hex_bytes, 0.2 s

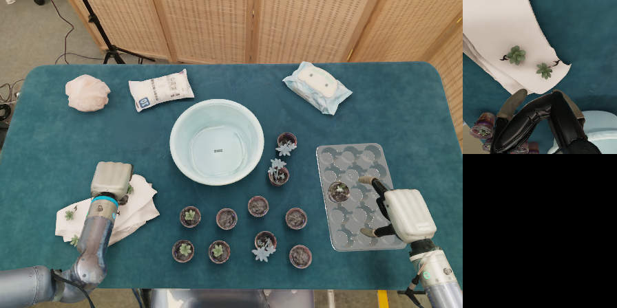R 291 703 149, -65 72 24, -4 -34 94, 102, tips -24 72 137, -34 160 141, -29 81 87, -42 78 75, -55 82 61. L -296 782 219, 25 97 -1, 6 0 100, 38, tips 29 90 118, 49 123 135, 46 76 89, 53 76 66, 69 76 56. Camera 859, -2 93 37, 100 2 0

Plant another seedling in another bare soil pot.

8008008008008008000008008008008008008008008008008008008008008008008438278187F28097D4867800800800800800800800800800800800800800800800
